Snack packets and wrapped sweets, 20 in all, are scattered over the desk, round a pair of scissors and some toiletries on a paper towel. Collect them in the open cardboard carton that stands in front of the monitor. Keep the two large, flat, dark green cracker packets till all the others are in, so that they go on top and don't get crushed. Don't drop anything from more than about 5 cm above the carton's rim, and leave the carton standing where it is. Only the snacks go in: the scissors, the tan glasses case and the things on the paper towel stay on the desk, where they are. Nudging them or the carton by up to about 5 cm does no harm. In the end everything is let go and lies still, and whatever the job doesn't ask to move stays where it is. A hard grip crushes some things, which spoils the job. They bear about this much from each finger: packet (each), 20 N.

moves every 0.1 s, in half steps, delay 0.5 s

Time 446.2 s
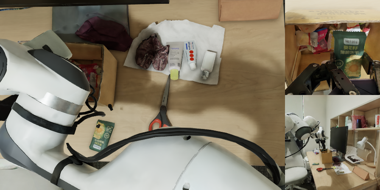C577 R418678297486597519402484509050e521600210

R503514516
R502512512
R499506506
hold
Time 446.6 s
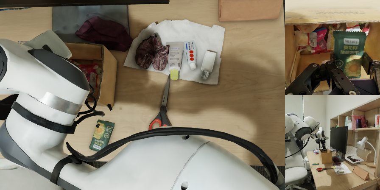C577 R418678297486597519402484509050e521601211

R497494497
R497494497
R500494497
R502496496
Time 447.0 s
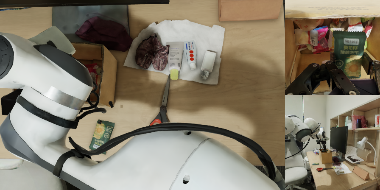C577 R419681300485597518402483509050e520603211

R503498497
R503498497
R503498497
R504498499
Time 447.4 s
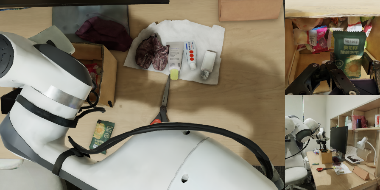C577 R418680300485597518402483509050e520604211

R504498499
R504498499
R504498499
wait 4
R502500496502500499523
R502500496502500499523
R507488484500502500520
R515476470499502498511
R525462451496506498500
R534454434492510496500
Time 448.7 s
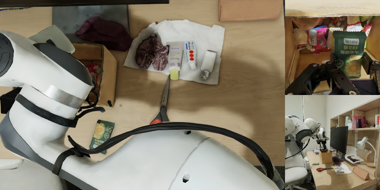C577 R418680300485597518402483509052e520603211

R532462438492512496500
R536474427491514495500
R542486418491514495500
R538496420491514495500
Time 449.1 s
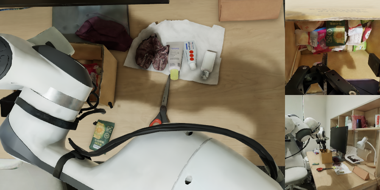C577 R419678297485597518402484508073e523600211

R542502415489514496500
R542506412489516496500
R533504427490514498500
R528518436493514498500
